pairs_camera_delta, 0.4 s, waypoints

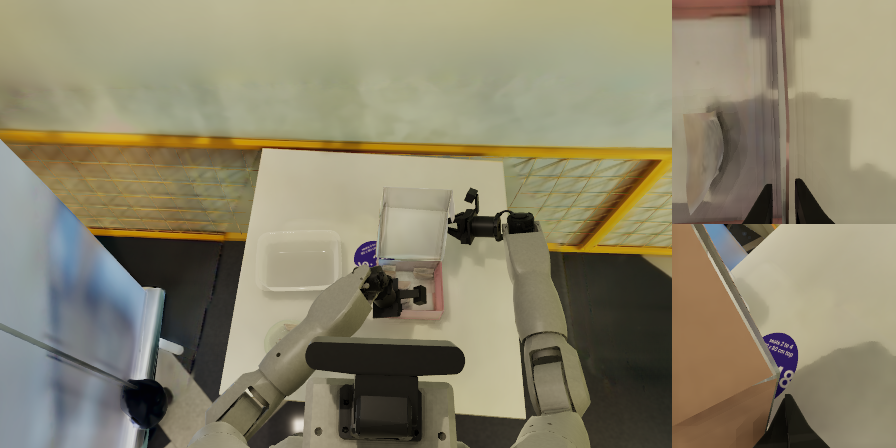R 293 4 1415, -89 -3 45, 42 -39 82, 0. L 160 230 1367, 39 48 79, -7 87 -49, 12. Camera 1391, -2 -46 -89

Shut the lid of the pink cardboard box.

R: position x=-3 y=+3 z=-28 rotation rx=-5.1 ry=-0.6 rz=+1.0 | L: position x=-4 y=-6 z=-10 rotation rx=+0.2 ry=+0.3 rz=+0.0 grip=+28
